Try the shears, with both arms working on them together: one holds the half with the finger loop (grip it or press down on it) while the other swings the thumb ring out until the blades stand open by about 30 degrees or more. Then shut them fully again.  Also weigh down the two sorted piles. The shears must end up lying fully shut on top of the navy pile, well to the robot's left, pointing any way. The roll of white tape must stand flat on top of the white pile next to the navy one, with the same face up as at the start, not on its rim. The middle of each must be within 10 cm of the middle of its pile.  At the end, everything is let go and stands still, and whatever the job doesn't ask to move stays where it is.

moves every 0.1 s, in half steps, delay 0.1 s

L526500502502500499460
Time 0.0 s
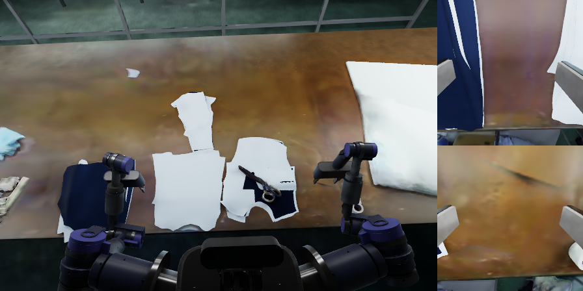C557 R621792384502600503600497501090e632778326 L383794373502600500600498502090e381780316

L547500502503498498460
L583500505507498496460
L611498508510498493474
L621498508510498493488
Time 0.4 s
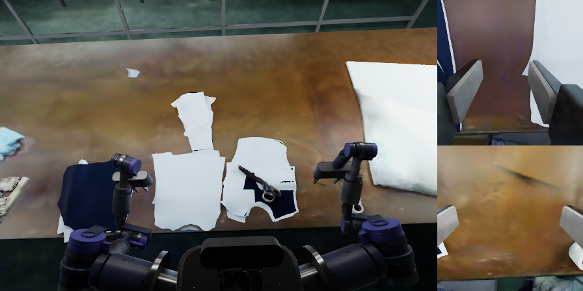C557 R621792384502600503600497501090e632778326 L403794374506600506600494506031e392781315

L625500508510498493500
L624500509510498493500
L623500507510498493500
L624500506510496493500
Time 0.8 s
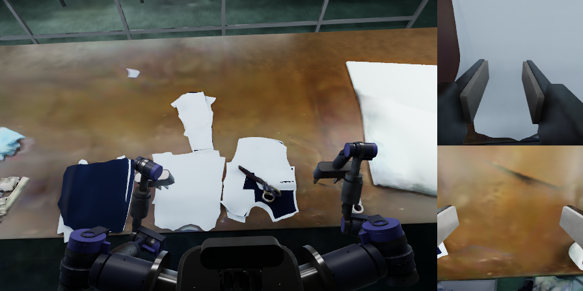C557 R621792384502600503600497501090e632778326 L427793377511598514599488507029e406781313

L623500505510498493500
L622502503510498493500e532498486
L625504503510496493500e521498491
L624504502511498495500
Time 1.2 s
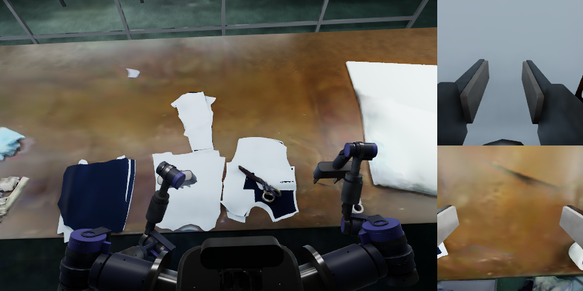C557 R621792384502600503600497501090e632778326 L455793379515596522598482510029e418781310

L623504500513498494500
L623506497512498492500e521494496
L624508495510498493500e513492508
L624508495510498493500
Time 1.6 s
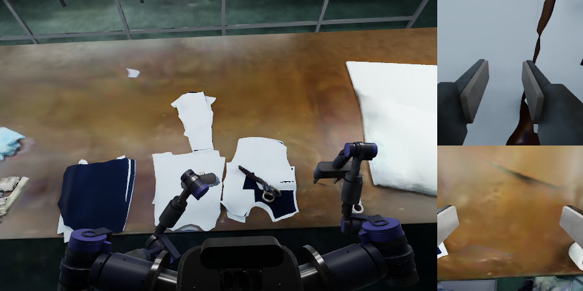C557 R621792384502600503600497501090e632778326 L483793379520593531596476511029e426779308

L621510494510496493500
L623512490512498492500e524486511
L624512487513498494500e517482522
L622510488513498494500
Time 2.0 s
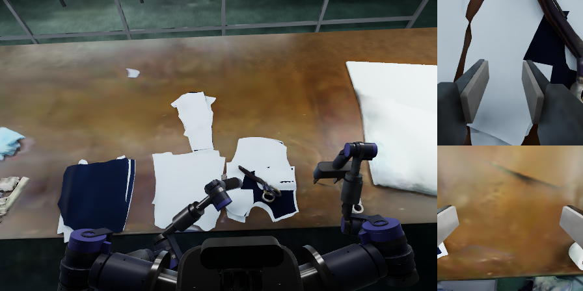C557 R621792384502600503600497501090e632778326 L510795378524588540594469512029e433775309

L622512488511498495500
L619512488510496493500e535468532
L616512490510496493500e522456562
L589510493509500496500
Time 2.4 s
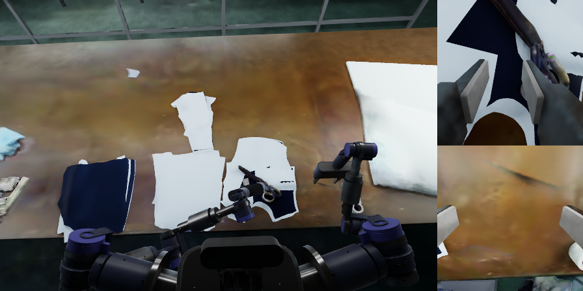C557 R621792384502600503600497501090e632778326 L538796376529583548591461512029e441769313

L560508496508500497500
L528506496e504478531
L503506498e497490521
L494506499
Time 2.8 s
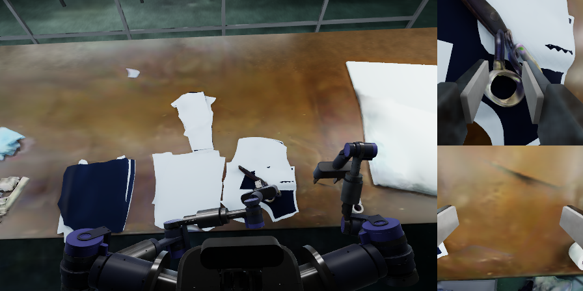C557 R621792384502600503600497501090e632778326 L547795376531580551591459511029e444764320

L494506499
L494508499
L494508499
L497504499
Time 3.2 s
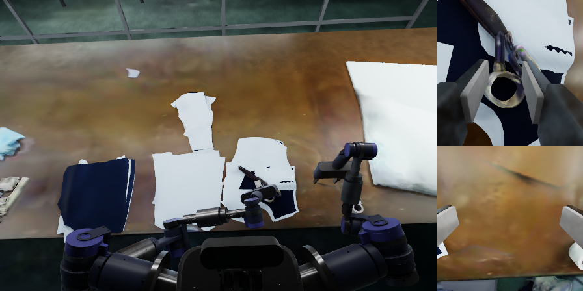C557 R621792384502600503600497501090e632778326 L547796376530580551591459511029e443764321

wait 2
L501522512499504503500
L501542523499506503500
L501544526e478488536
L504540524500504500500e482482541
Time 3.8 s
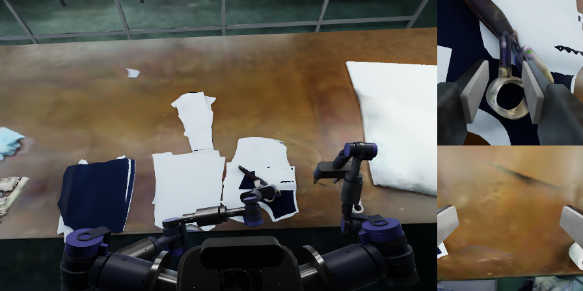C557 R621792384502600503600497501090e632778326 L547803379530581550591460509029e441763323

L508532523
L510530522
L507516510500500500471e501486516
L501504502500500500471e498488516
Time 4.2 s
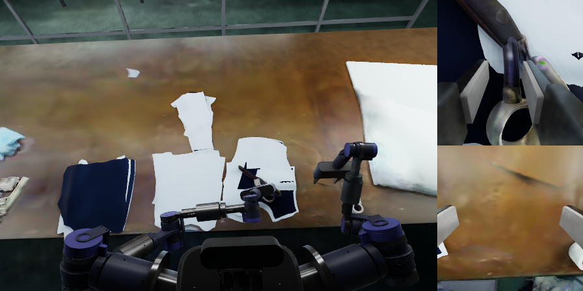C557 R621792384502600503600497501090e632778326 L549809383531581550591460508018e440761327

L499500503501500502483
L498500501500500500483
L500498500500500500483
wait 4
R478498496500494507460 L500478500
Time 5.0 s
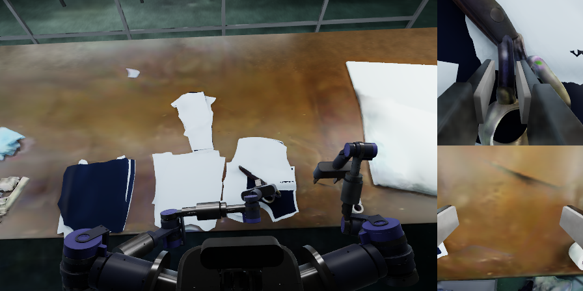C557 R621792384502600503600497501090e630778326 L549809383531581549591460508018e440760329

R455494489497486514460 L500458500
R420490484497476524473 L500438500
R395488479495470532491 L500422500e501460545
R385486476494466535500e453504505 L478430496500514500490e462468559
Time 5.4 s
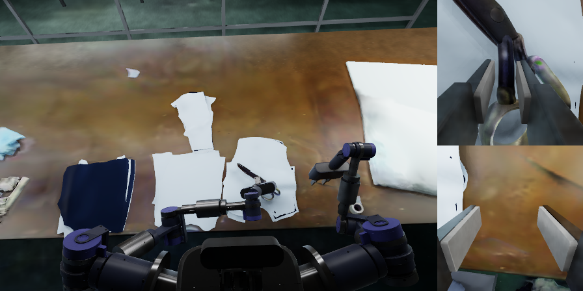C557 R606790380486599500597514517048e624779327 L548798383530582549592461509018e438757333

R381486476494466535500e453502502 L456444496502526499490
R380486474494466535500 L450472493501526497490
R381484473496464537500 L451494494500524500490
R384484474496466537500 L472502497500512500490e456496524
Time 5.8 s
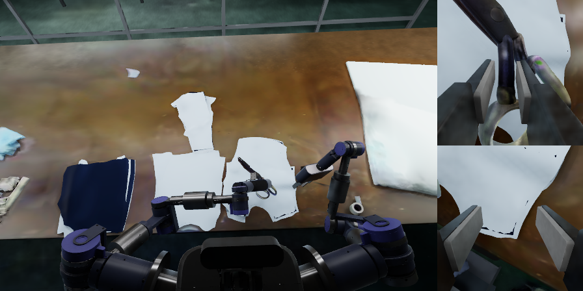C557 R580787375461591489582540541047e612779327 L538791380539582542592461489018e428755341

R384486474494468535500 L491502504e482486519
R413488481495474525500e474500498
R441492487497482517500e496500501
R471496493499490510500
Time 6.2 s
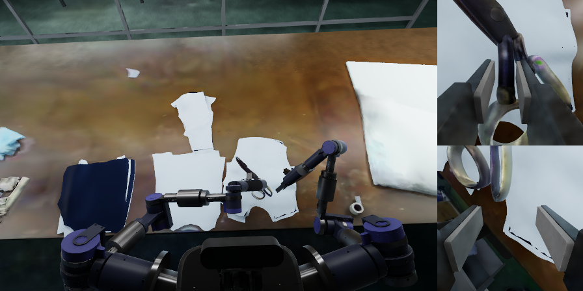C557 R561784371447581477563556553047e604779326 L536791381540581542592461489018e423755343

R494500499
hold
hold
R491512497500502500500
R481526493500504500500
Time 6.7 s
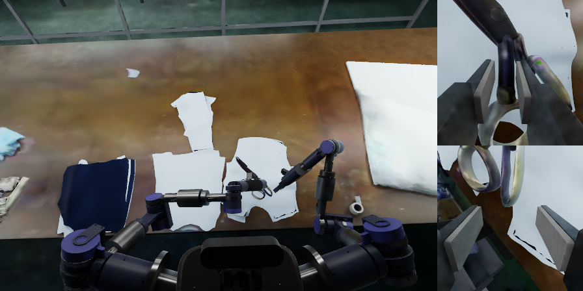C557 R559785370446581476562558554047e603780325 L537791381540581542591461489018e423755343

R478532493499504498500
R477532491
R480528492e511512476
R483526492e512510478
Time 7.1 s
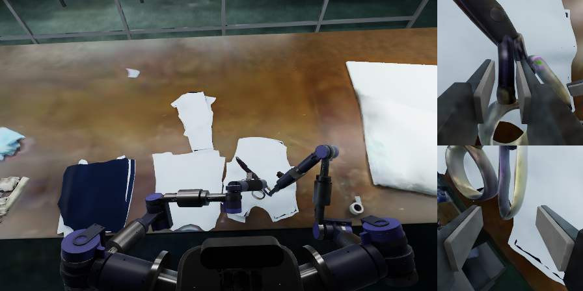C557 R554791369446581477563557553047e603782321 L537791381540581542591461489018e423755343

R492516496500502500475
R499504498498502501475
R501500497498500501491
R499498498501498502492
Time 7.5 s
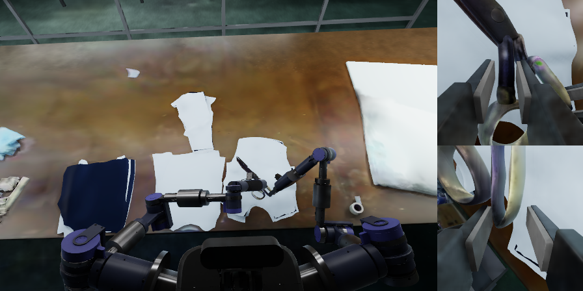C557 R554794368446581477564557551030e604783318 L537791381540581542592461488018e423755343

R500500500501498502492
R500500500500498500492
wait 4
L494498499500512500490
L490500499500522500490
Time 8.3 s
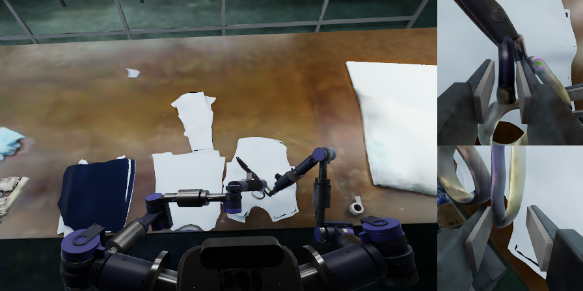C557 R554793368446581477564558551030e604783319 L536791381542581540591461484018e419754345

L485500503500534500490
L481500503500540500490
L479500504500544500490
L476500507500544500490
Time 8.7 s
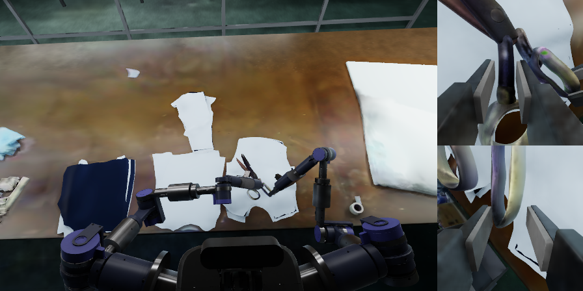C557 R554793368446581477564558551030e604783319 L533791381551581527583461460018e411752349

L477500508500542500490
L479500509498542501490
L484500508498534501490
L488500508500526500490e488492508
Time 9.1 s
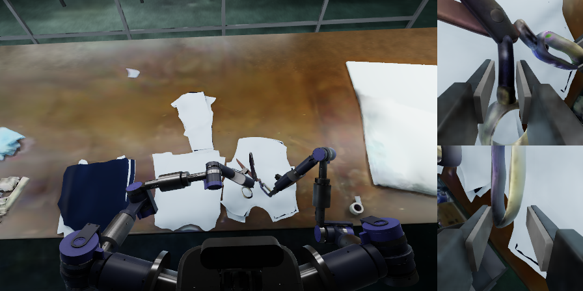C557 R554793368446581477564558551030e604783319 L529791382557582510567461436018e403748353

L493500504500514500490e496500501
hold
hold
hold
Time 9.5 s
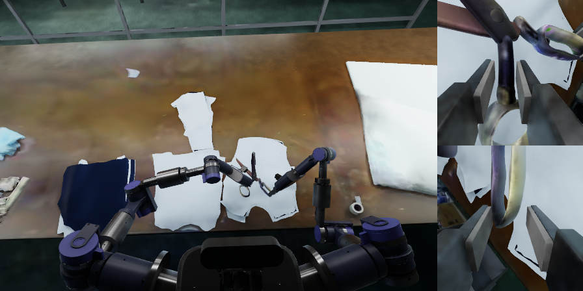C557 R554793368445581477564558551030e604783319 L528791383557582507563462432018e402748354

L501502497499490498490
L504502495499480498490
L510502493500474500490
L514500493500470500490
L516500492500466500490
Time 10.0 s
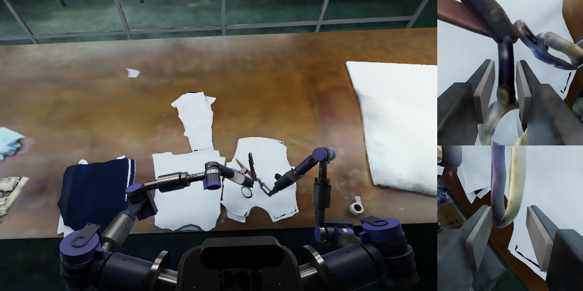C557 R554793368445581477563558551030e604783319 L530791382556581517574460446018e404750351

L517500493500462500490
L518500495500462500490
L520500494500462500490e555524468
L518500498501464502490e557520470
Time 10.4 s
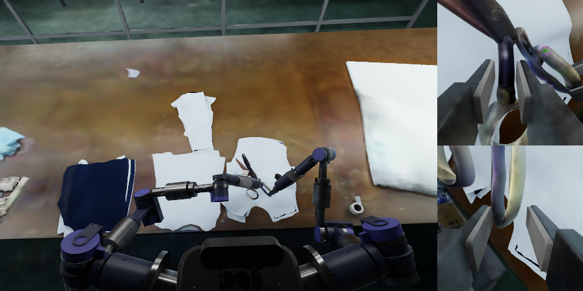C557 R554793368445581477563558551030e604783319 L533791381548581533587460471018e413754347

L517500496501468502490
L515498497503474501490
L512500499502480499490
L506500501500492500490
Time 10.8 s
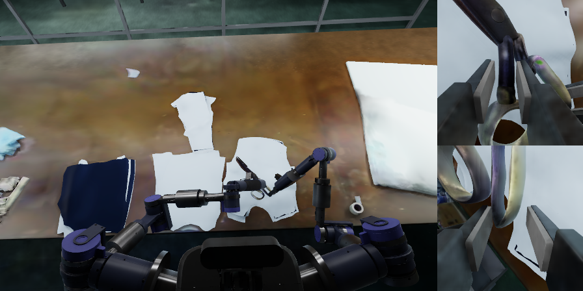C557 R554793368446581477564557551030e604783319 L536791381540581543591460490018e422756342

Le502492506
hold
hold
hold
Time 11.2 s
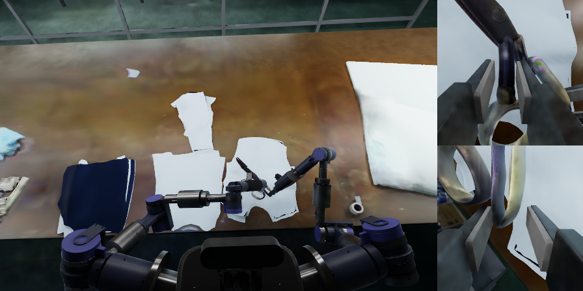C557 R554794368446581477564558551030e604783319 L536791381539581543591461490018e423756342

hold
R498500501500500500516
R498500501500500500516
R500500500500502500506
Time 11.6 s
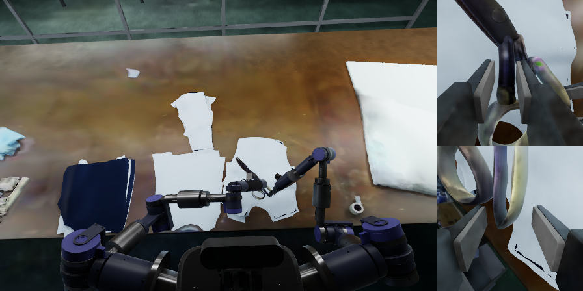C557 R554793368446581477563557552045e604783319 L537791381540581543591460491018e423756342

hold
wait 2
R513480506
R527460511
R563462518507490500500
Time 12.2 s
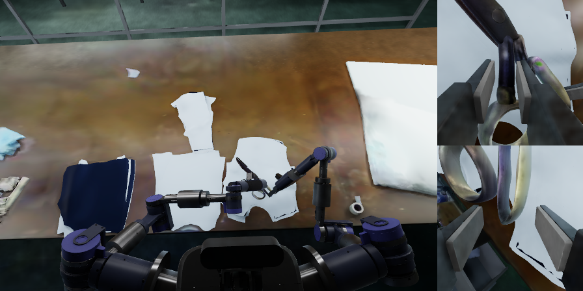C557 R558789369446581476562557553045e608781322 L537791381540581543591460491018e423755343

R595472521514480500500
R615482522519476499500 L476500504e472492516
R624490521519472499500e621482520 L450500507500502500490e446498519
R628494516519470499500e633478508 L415500516500506500490
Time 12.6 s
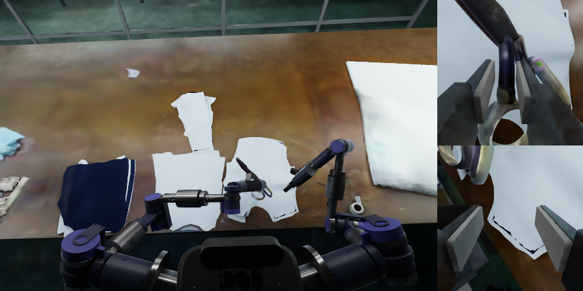C557 R579784373449583477551550570045e622778327 L532791381540581542591460490018e416756344

R634496510522470500500 L386504520501508502490
R634500502521472498500 L371506523501506502490
R633502498521470498500 L370506524500506500490e376524479
R629506491522468500500e624466456 L370506524498508501490e378522468
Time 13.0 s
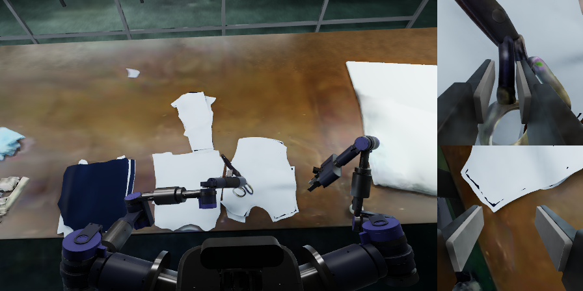C557 R607784374454586479531537587045e648773324 L507790386543581540590460483018e393758344

R629508484522470500500e624460441 L370508522498508501490
R631514477522470497500 L372506520500506500490
R627520471522468497500 L369506520498506501490
R623522464521468498540 L367506514498508501490e387498446
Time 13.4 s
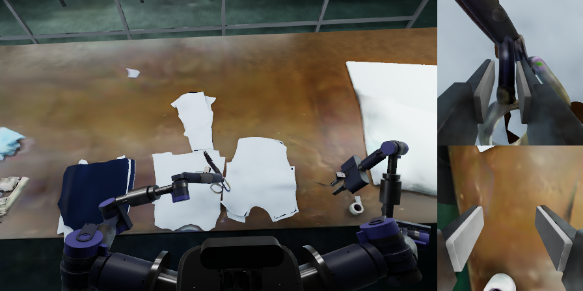C557 R634787370459590484507521598045e671765311 L480791390546581537589460477018e367759337

R622524460521470498540 L368504511500506500490e392500435
R617526456519470499523 L369506505500506500490
R614530451519470499500 L371506502498508501490
R584524461515478497500 L368506497498506501490
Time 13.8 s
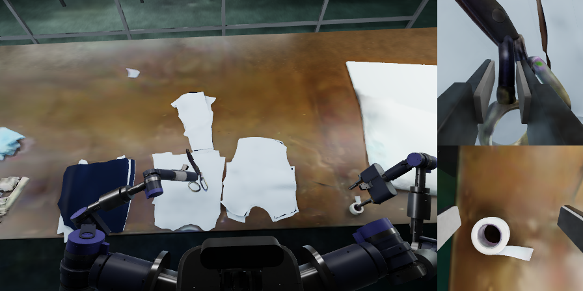C557 R659793361462592489482504598086e684757294 L453792391548581534587460471018e343755324

R563520468509486499500 L372504492500506500490e410472418
R532508483504492499500 L368506489498506501490e418470413
R507502496 L372508484497508499490
L372504482498508501490
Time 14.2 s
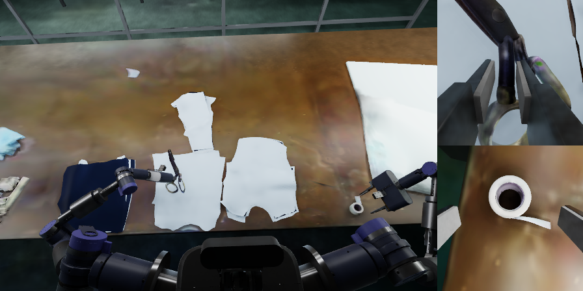C557 R667795357463592490476500597086e688754285 L425792390550581531585461465018e324746307

L373504479498506501490
L371504475497508499490e441442419
L371506473497508499490e454448420
L376508469497506499490
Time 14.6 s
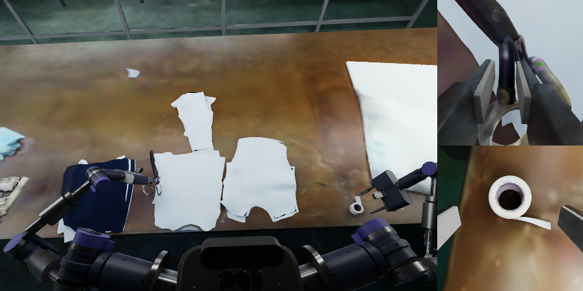C557 R667795357463592490476500597086e688754285 L397792386552581528582461459018e310732291

L375508468498506501490
L376506465498506501490
L376506462496506501490e486476440
L378508461496506501490e495498446
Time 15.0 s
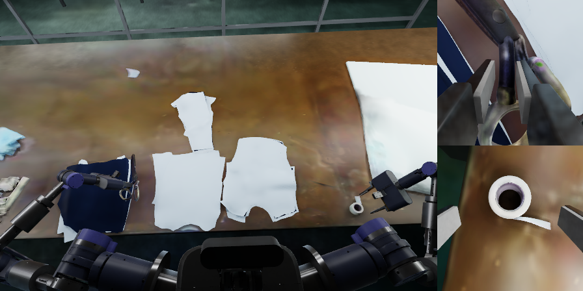C557 R667795357463592491476500597086e688754285 L366793378553582524580462454018e303721276

L380506464499506498490
L379506463499506498490
L379504466497506499490
L380504467497508499490e504516488
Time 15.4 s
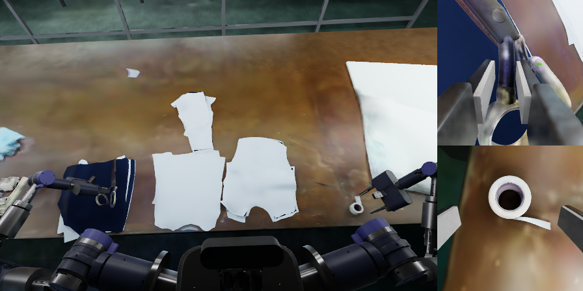C557 R667795357463592491476500597086e688754285 L343794372554582521578461450018e303721269

L380502467499508498490e505522497
L392524471499506498490
L401544474499504498490
L448552487
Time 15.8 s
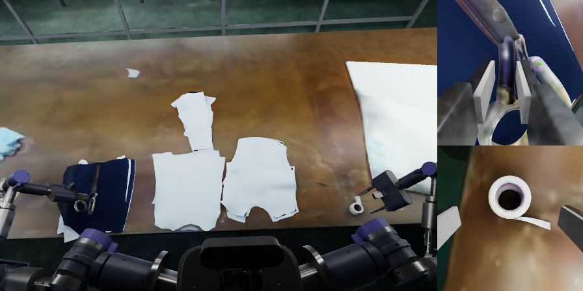C557 R667795357463592491476500597086e688754285 L319799365556581518574461446018e304725269

L491556497
L503532501e512530504
L503506501e507518500
hold
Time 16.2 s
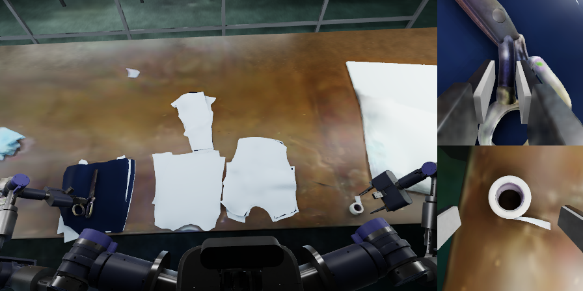C557 R667795357463592491476500597086e688754285 L317806365556581518574461446018e305729271

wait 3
L502502499
L502504499
L502504499500498500490
L502504499
L500504500
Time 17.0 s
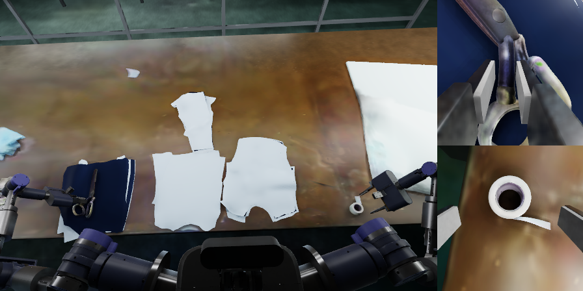C557 R667795357463592491476500597086e688754285 L317806365556581518575461446018e306729271

L500504500500498500490
L500506500
L502506499498498501490
L502506499
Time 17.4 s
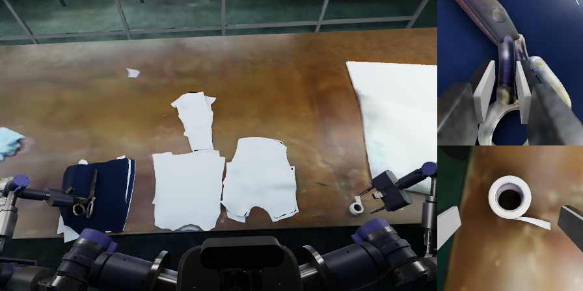C557 R667795357463592491476500597086e688754285 L318807365555581519575461447018e306730270

L500506500500498500490
L500504500
L502506499500496500490
L501506497
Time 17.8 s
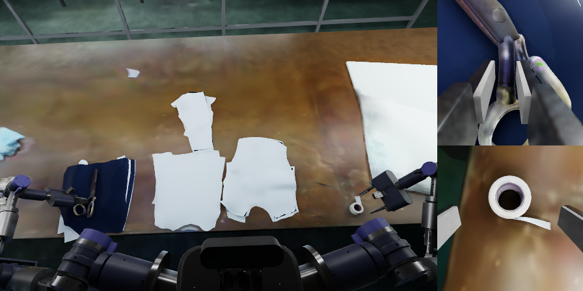C557 R667795357463592491476500597086e688754285 L318807365555581520576461448018e306730270

L501506497
L500506500
L500500500
L500500500
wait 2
L500502500500500500514
L500502500500500500508
